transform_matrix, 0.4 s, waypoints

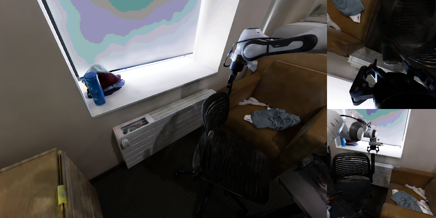R 734 277 101, 0 0 -100, -72 69 0, 88. Camera 25 890 570, 74 -15 -66, -18 -98 2
matrix: -0.694 -0.720 -0.003 0.734 -0.720 0.694 -0.002 0.277 0.003 0.001 -1.000 0.101; gripper: 0.088

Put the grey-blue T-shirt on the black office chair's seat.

matrix: -0.688 -0.726 -0.001 0.718 -0.726 0.688 0.002 0.237 -0.001 0.002 -1.000 0.152
